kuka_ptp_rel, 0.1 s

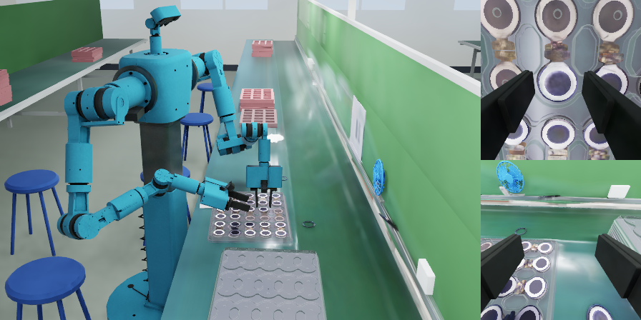R joints 99 -69 25 116 -41 -55 -118, 418 -189 166, 87 35 -34, 37 -93 0, 68. L joints -109 -100 150 -99 -14 104 5, 404 74 44, 6 -19 -98, -94 -33 1, 45. Camera 938 -1680 900, -32 88 -34, 94 34 0

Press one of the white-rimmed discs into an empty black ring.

R: GRIP(67.7)
L: PTP_REL {A1 0.08, A2 0.10, A3 0.00, A4 -0.02, A5 0.03, A6 -0.07, A7 0.03}
L: GRIP(44.1)
